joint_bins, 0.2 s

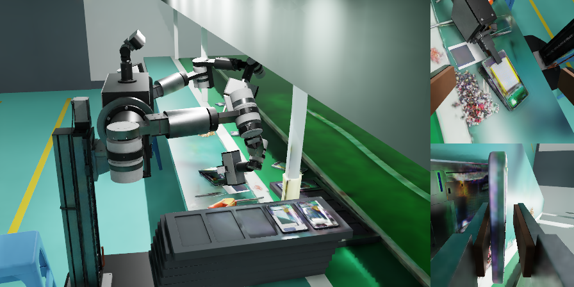R joints 0 104 -40 -64 29 -37 -29, 369 109 66, -34 86 -39, -14 36 92, 15. L joints -13 60 8 -73 34 -87 -117, 443 217 279, -42 -57 -71, -90 36 24, 74. Camera 84 -1769 878, 13 93 -34, 99 -14 0

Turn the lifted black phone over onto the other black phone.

134 134 121 127 127 133 137 74 128 128 128 128 128 128 128 255
